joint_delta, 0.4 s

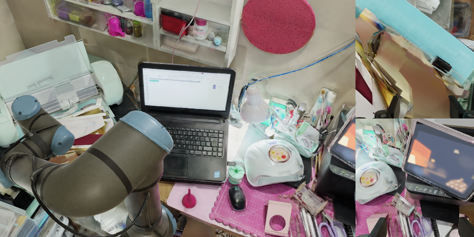R joints -73 -55 -112 -77 84 16, 377 -339 422, 47 0 -88, -2 -100 -1, 87. L joints -23 -91 -123 -48 88 166, 315 653 139, 6 10 -99, -98 17 -5, 63. Camera -229 50 1174, 62 16 -77, 24 -97 0

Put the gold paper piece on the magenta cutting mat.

L497513500489501497460
